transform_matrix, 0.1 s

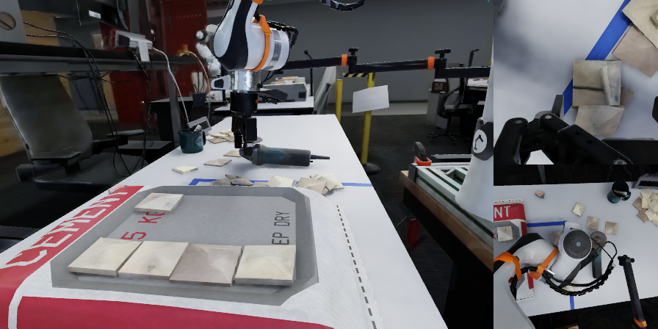R 498 -264 94, 7 5 -100, -51 86 0, 89. Camera 307 488 310, 22 -92 -31, -97 -22 -6
matrix: -0.857 -0.510 0.075 0.498 -0.508 0.860 0.047 -0.264 -0.088 0.002 -0.996 0.094; gripper: 0.089

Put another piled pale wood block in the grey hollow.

matrix: -0.850 -0.519 0.083 0.503 -0.513 0.854 0.086 -0.261 -0.116 0.031 -0.993 0.087
